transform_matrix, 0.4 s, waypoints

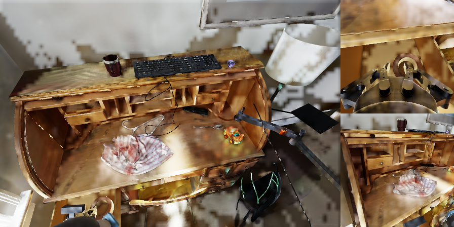R 452 370 101, 58 -10 -81, -17 -99 0, 44. Camera 177 -14 1054, 66 -14 -74, -22 -98 -1
matrix: 0.800 -0.169 0.575 0.452 -0.135 -0.986 -0.102 0.370 0.584 0.003 -0.812 0.101; gripper: 0.044

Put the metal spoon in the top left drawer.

matrix: 0.774 -0.274 0.571 0.459 -0.219 -0.962 -0.165 0.289 0.595 0.002 -0.804 0.211
